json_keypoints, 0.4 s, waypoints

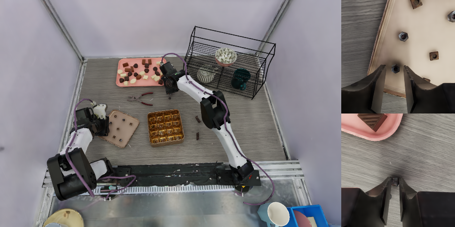R 479 24 20, 47 18 -86, 34 -94 -1, 13. L 231 362 23, 55 -6 -83, -10 -99 0, 30. Camera -133 0 939, 45 2 -89, 2 -100 -1
{"right": {"points": [422.0, 2.9, 123.8, 473.3, 39.9, 20.5, 484.5, 8.6, 20.2]}, "left": {"points": [164.4, 369.7, 123.1, 228.2, 337.7, 23.5, 233.3, 387.0, 23.2]}}

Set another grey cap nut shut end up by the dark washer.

{"right": {"points": [421.1, 1.9, 122.2, 468.1, 46.3, 18.1, 485.0, -1.1, 17.6]}, "left": {"points": [164.2, 369.5, 122.9, 229.6, 351.5, 23.4, 231.8, 371.3, 23.3]}}
